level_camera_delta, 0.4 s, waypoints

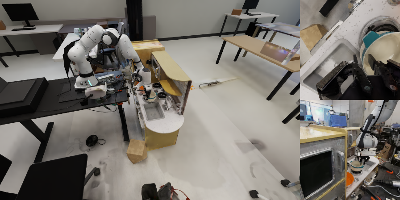R -25 929 1064, 1 100 4, 46 -4 89, 32. Camera 999, 0 67 74, 100 0 0

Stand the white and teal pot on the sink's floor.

R501502500500500499501
